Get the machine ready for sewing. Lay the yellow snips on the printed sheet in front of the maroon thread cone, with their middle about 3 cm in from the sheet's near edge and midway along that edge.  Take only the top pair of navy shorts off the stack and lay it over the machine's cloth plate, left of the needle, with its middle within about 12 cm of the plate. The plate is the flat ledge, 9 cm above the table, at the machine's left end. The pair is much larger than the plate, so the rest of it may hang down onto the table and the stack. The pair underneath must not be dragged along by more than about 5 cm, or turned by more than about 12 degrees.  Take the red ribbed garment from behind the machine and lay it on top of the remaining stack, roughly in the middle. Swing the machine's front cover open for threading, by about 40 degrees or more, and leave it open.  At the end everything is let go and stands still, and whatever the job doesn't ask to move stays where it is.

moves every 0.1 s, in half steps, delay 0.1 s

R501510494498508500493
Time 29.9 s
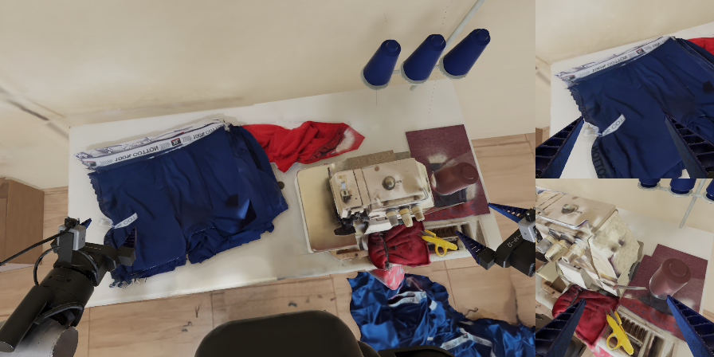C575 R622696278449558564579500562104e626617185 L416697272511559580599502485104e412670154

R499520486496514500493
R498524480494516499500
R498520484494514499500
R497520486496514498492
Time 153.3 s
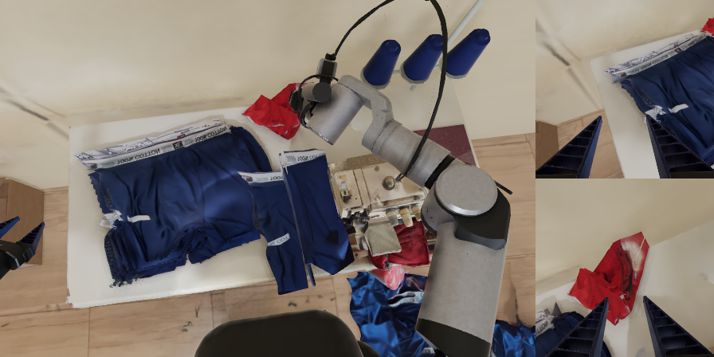C575 R529711355489583554596522485046e577631272 L375689272516562577598500481058e388596178

R500524504498502500500
R502522502
R500522502
R502522502500502500500
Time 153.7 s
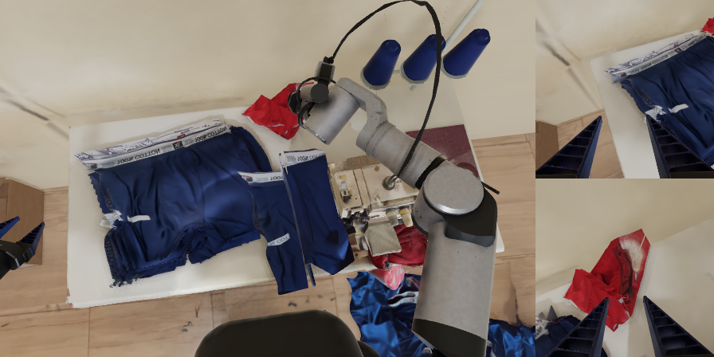C575 R529716356489584554596523484046e574633272 L375689272516562577598500481058e388596178

R502518502
R502518502
R502516502
R502516500498502502500
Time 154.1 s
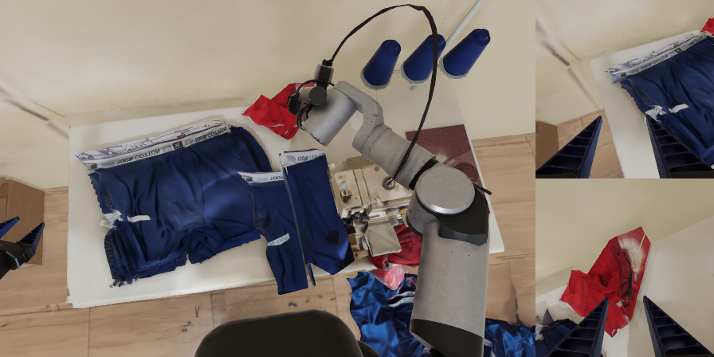C575 R528719357490584554596523483046e573636272 L375689272516562577598500481058e388596178

R502514500
R500512502
R498510502
R500508500
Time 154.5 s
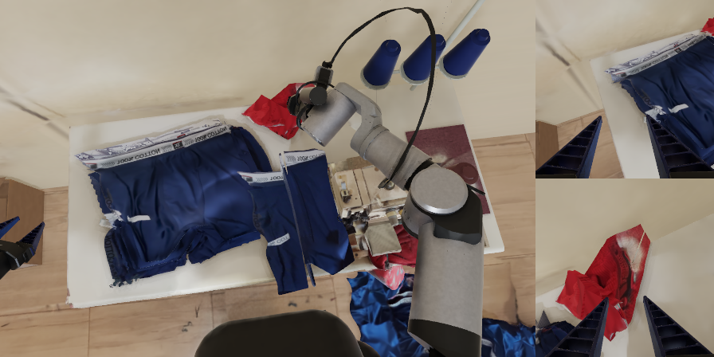C575 R528721357489584553596523482046e571637272 L375689272516562577598500481058e388596178

R500508500
R500508500
R500510500
R500508500
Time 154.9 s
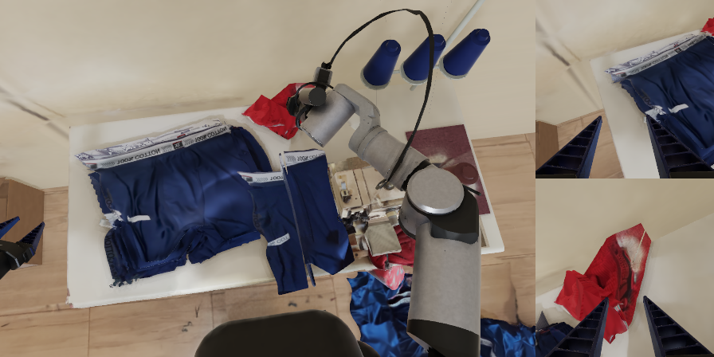C575 R528723358489584553596523482046e570638272 L375689272516562577598500481058e388596178

R500508500
R500508500
R500510500
R500510500
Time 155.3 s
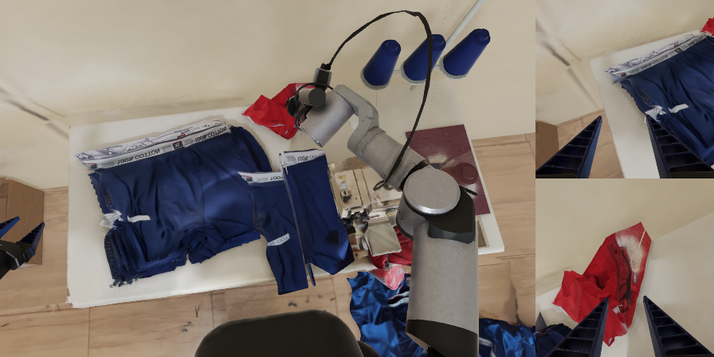C575 R528724358489584553596523482046e569639272 L375689272516562577598500481058e388596178

R502508500
R502508500
R500506500
hold
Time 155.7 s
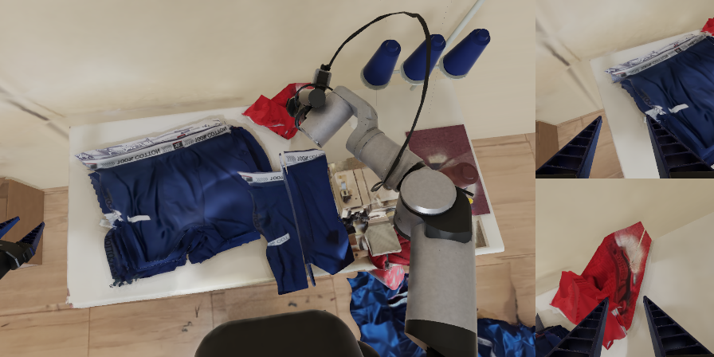C575 R528725358489584553596523482046e569640272 L375689272516562577598500481058e388596178

hold
hold
R500504500
R500506500
R500508500
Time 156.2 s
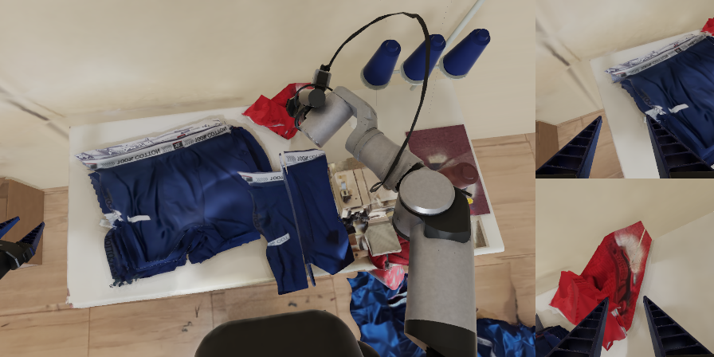C575 R528726358489584553596523482046e568640272 L375689272516562577598500481058e388596178

R500508502
R500508502
R500506502
R500506500
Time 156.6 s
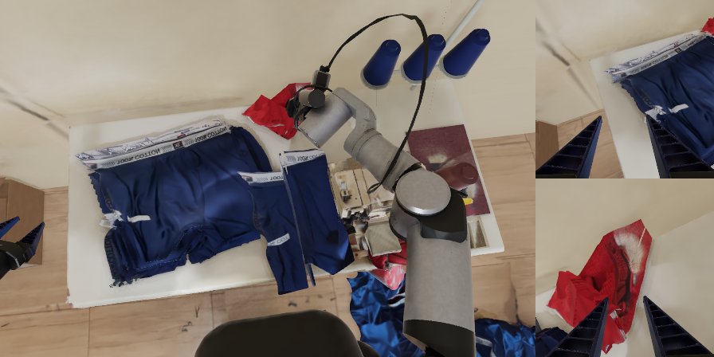C575 R528727358489584553596523482046e567641271 L375689272516562577598500481058e388596178

R500506502
R500508502
R500508500
R502508500
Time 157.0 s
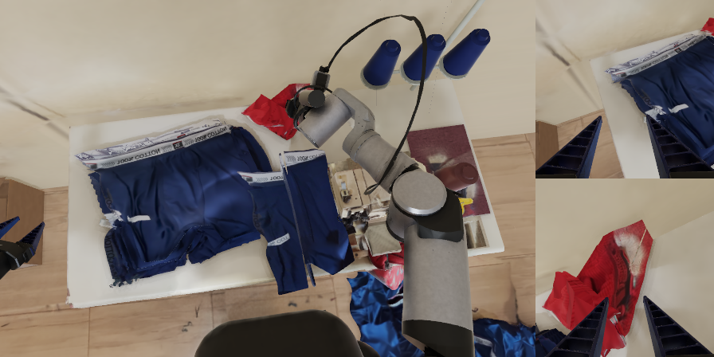C575 R528729359489584553596523482046e566642271 L375689272516562577598500481058e388596178

R500506502
R500506502
R500506500
R502508500
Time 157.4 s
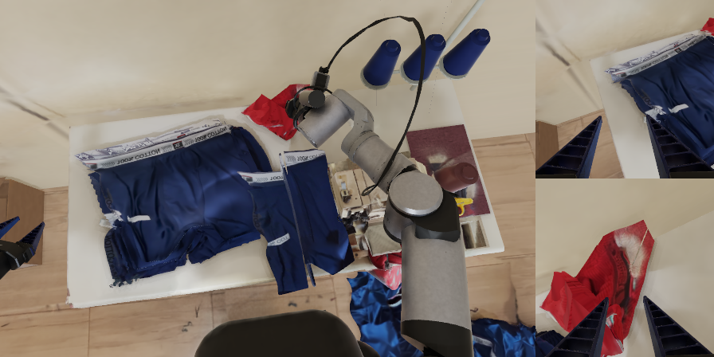C575 R528730359489584553596523482046e565643271 L375689272516562577598500481058e388596178

R500508502
R500508502
R500506502
R502506500
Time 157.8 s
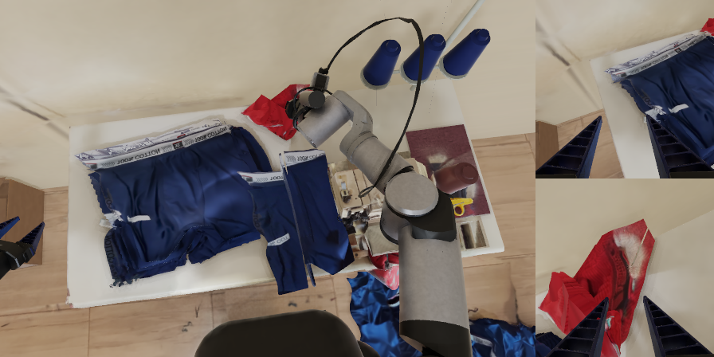C575 R528731359489584553596523482046e564644271 L375689272516562577598500481058e388596178

R500506500
R500508500
R500508502
R500508502
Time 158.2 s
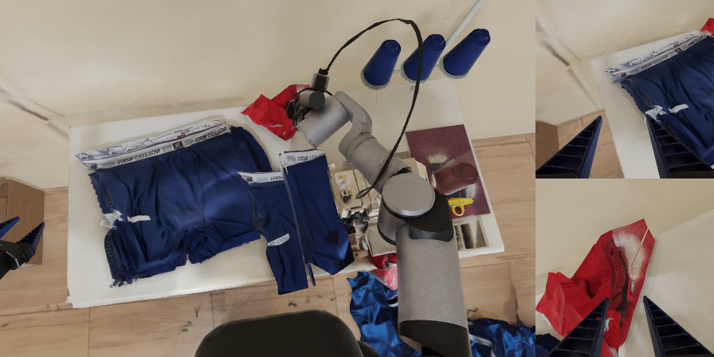C575 R528732360489584553596523482046e563645271 L375689272516562577598500481058e388596178

R500506500
R500506500
R500508502
R500508500
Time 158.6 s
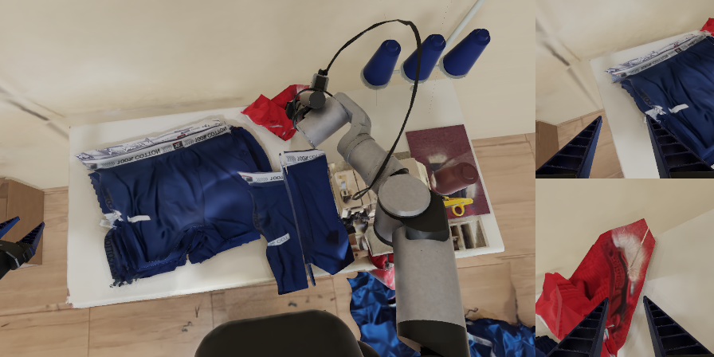C575 R528734360489584553596523482046e561646270 L375689272516562577598500481058e388596178

R502508500
R502508502
R500508500
R500506500
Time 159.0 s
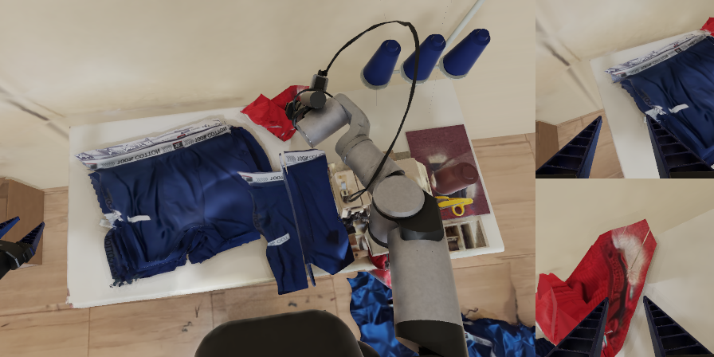C575 R528735360489584553596523482046e559647270 L375689272516562577598500481058e388596178

R500508500
R500508500
R500508498
R500508500
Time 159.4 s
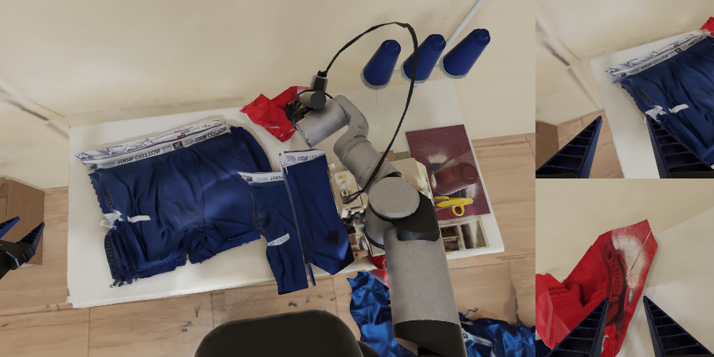C575 R528736360489584553596523482046e557648270 L375689271516562577598500481058e388596178

R500510500
R502508500
R502508500
R500508500
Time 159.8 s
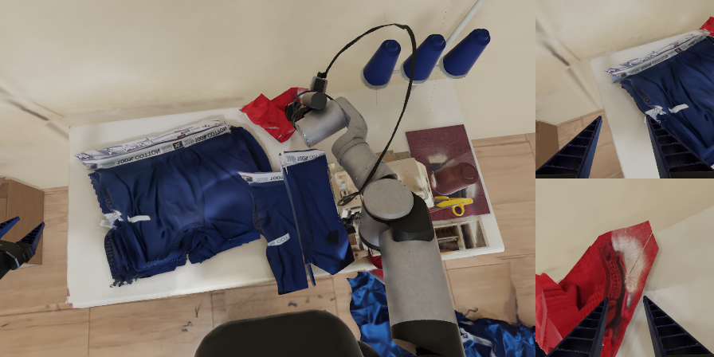C575 R528738361489584553596523482046e555649269 L375689271516562577598500481058e388596178

R500508498
R502508498
R500508500
R500508500
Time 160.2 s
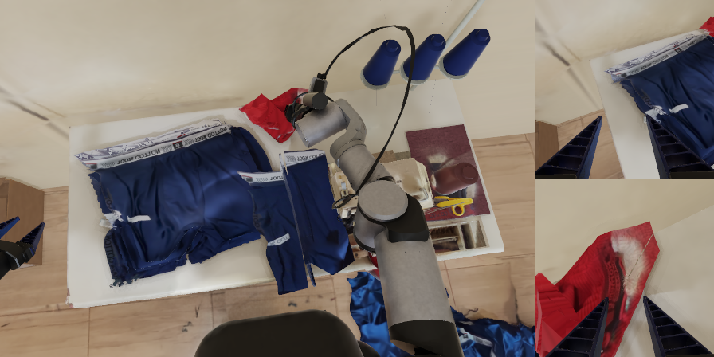C575 R528739361489584554596524482046e553650269 L375689271516562577598500481058e388596178

R500508500
R502508500
R500506500
R500500500
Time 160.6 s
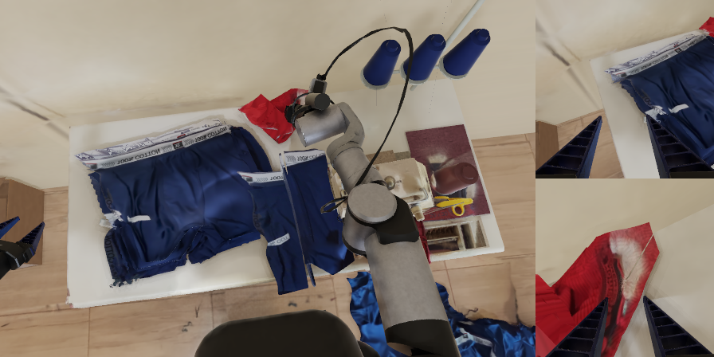C575 R528740361489583554596524482045e549651268 L375689271516562577598500481058e388596178

R500500500500500500500
hold
hold
R500504500500500500460
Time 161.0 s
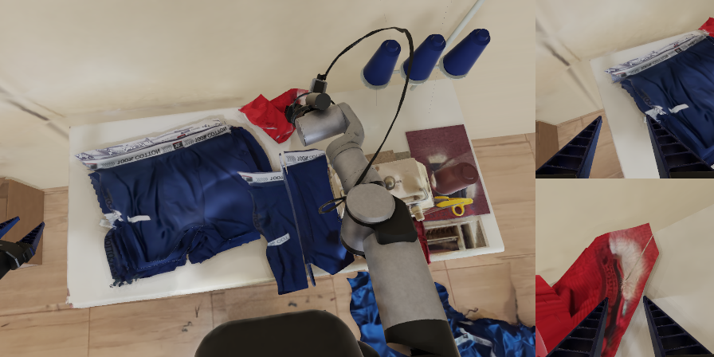C575 R528740361489583554595524482045e548651267 L375689271516562577598500481058e388596178

R500506500500500500460
R502508498498500500469
R504508496498500498488
R504508496498500498489
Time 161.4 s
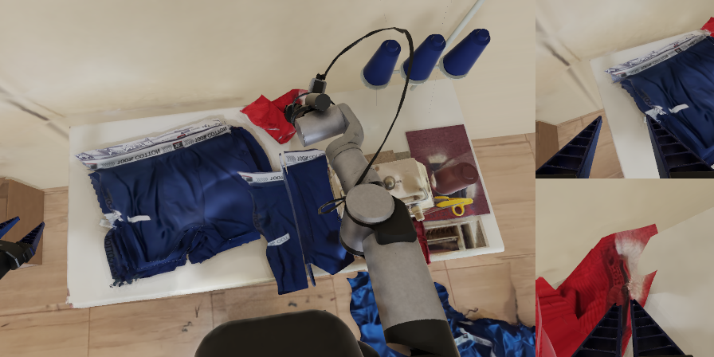C575 R527740361489583555595525483012e548651267 L375689271516562577598500481058e388596178

R504506496498500500489
R504506496
R504506496
R504506496
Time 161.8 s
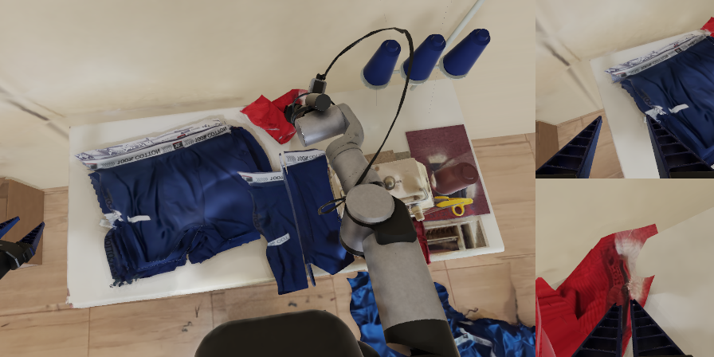C575 R527740361488583555595525483012e549651267 L375689271516562577598500481058e388596178

R504506496
R504506496
R504506496
R504506496
R505500486496500500490
R506496478494500501490
R506496480e577488512
R500500476492496501490
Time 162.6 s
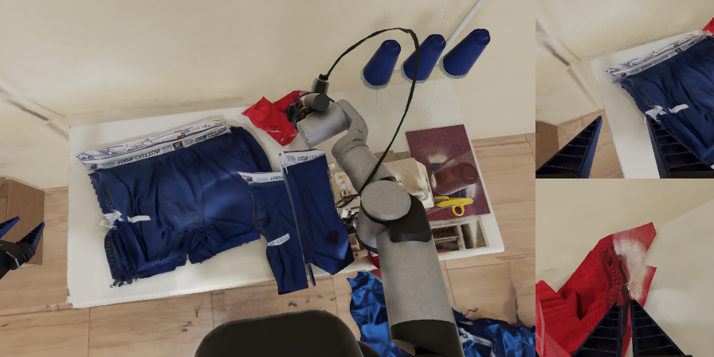C575 R529739360489584553595525480011e555650269 L375689271516562577598500481058e388596178

R496500478488496503490
R504496484490500503490
R505496488494502501490
R503498490494500501490
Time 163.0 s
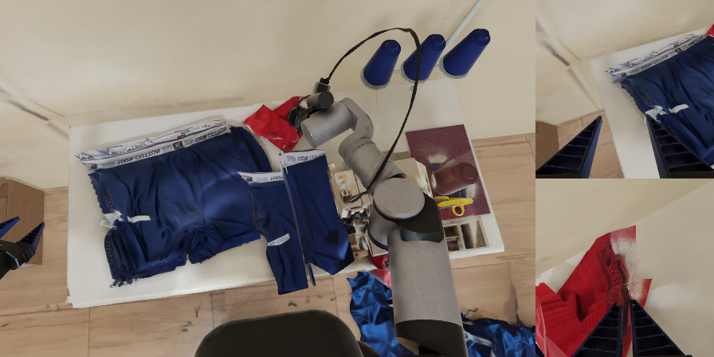C575 R529740355487587547595525480011e560648269 L375689271516562577598500481058e388596178

R501498490492500501490
R503498492494502503490
R503498492494500503490
R505498490494500501490
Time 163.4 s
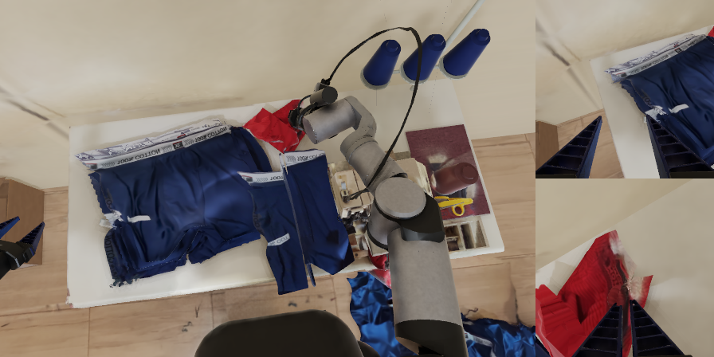C575 R529739353485590542594525479011e560648270 L375689271516562577598500481058e388596178

R503498492496502502490
R500498496496500502490
R502500496e488500499
R502498496496502502490
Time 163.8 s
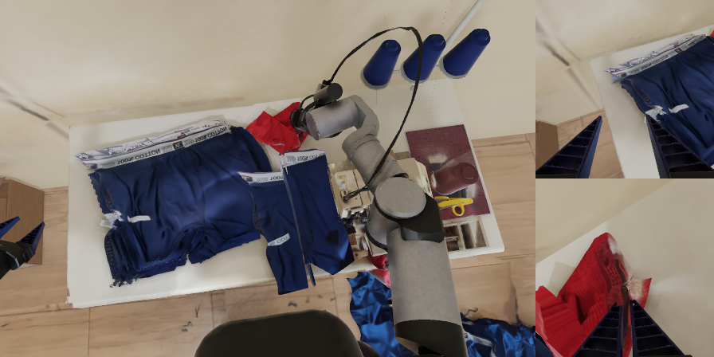C575 R530739351484591539594526478011e559648270 L375689271516562577598500481058e388596178

R503498494
R503498494496500502490
R503500494496498500490e486500499
R505500494496502500490
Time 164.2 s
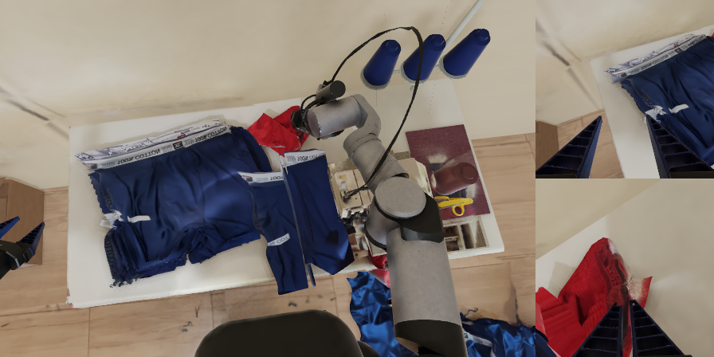C575 R530739350483592536594526478011e559647270 L375689271516562577598500481058e388596178

R503498494496502502490
R503498494494500501490e478498500
R502498496e474498499
R502498496496502502490
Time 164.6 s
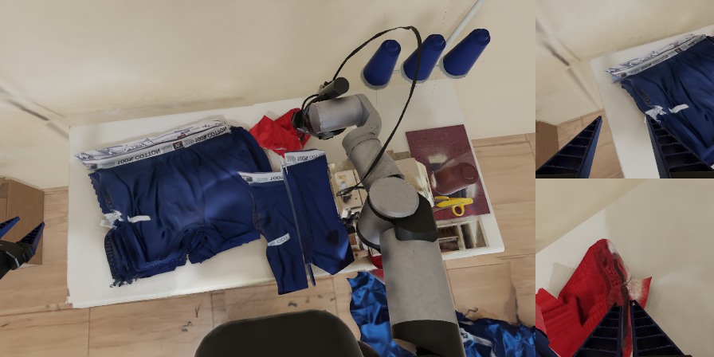C575 R530739348483593532594525477011e555647270 L375689271516562577598500481058e388596178

hold
hold
hold
hold
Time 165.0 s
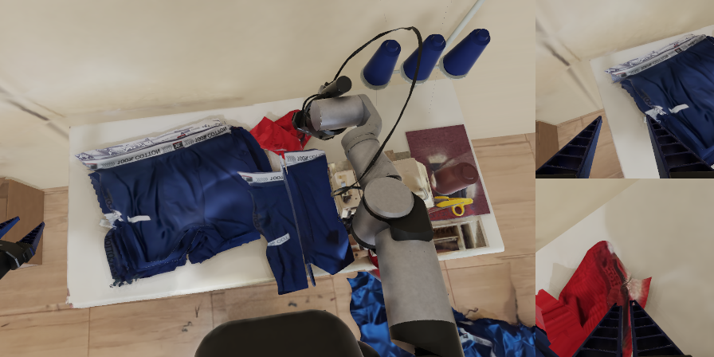C575 R531739348482593531594525476011e553647270 L375689271516562577598500481058e388596178

hold
R505500507504502500490
R511500511506502499490
R517502510506502497490
